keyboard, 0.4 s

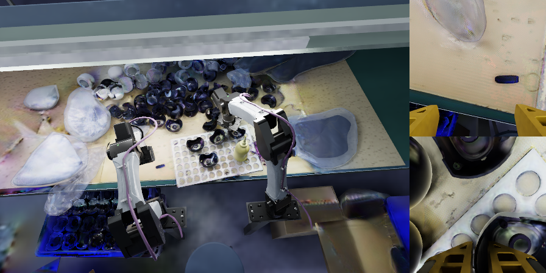R 100 863 551, 12 97 20, 85 0 -53, 8. L -275 790 360, -10 94 32, 96 0 29, 58. Camera 921, -2 86 50, 100 2 0

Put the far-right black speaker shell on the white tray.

R> r1 s1 x8 L> x1
